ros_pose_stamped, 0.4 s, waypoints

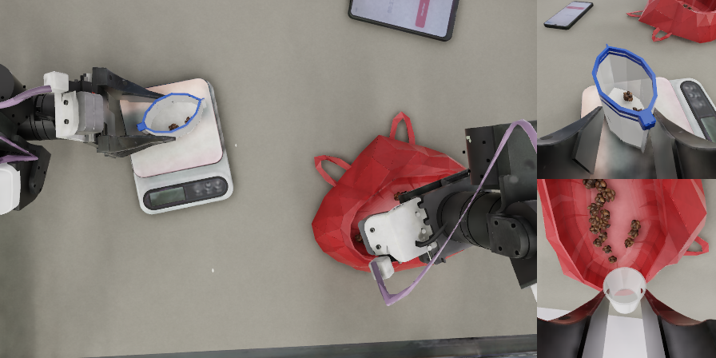R 289 -289 99, 1 7 -100, 93 35 4, 34. L 397 86 57, 6 -100 -3, -100 -6 0, 49. Camera 302 0 706, 2 -9 -100, 2 -100 9
right_pose: {position: {x: 0.2895, y: -0.2890, z: 0.0990}, orientation: {x: -0.568, y: -0.822, z: -0.034, w: 0.015}}
right_gripper: {position: 0.0345}
left_pose: {position: {x: 0.3965, y: 0.0865, z: 0.0572}, orientation: {x: 0.522, y: -0.493, z: 0.505, w: 0.479}}
left_gripper: {position: 0.0493}

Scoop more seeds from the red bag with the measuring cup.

right_pose: {position: {x: 0.2794, y: -0.2875, z: 0.0926}, orientation: {x: -0.572, y: -0.818, z: -0.031, w: 0.049}}
right_gripper: {position: 0.0243}
left_gripper: {position: 0.0445}
